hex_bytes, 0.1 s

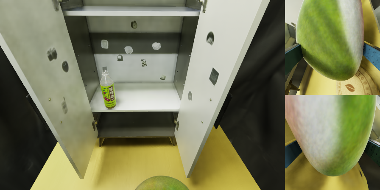R 184 737 196, -63 19 75, 33 -81 48, 94. L -30 732 164, 74 25 62, 19 81 -55, 94. Base. Camera 812, 0 58 81, 100 0 0

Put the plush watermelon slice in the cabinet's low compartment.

80280480480080080000B8157F4806800800800000800800800
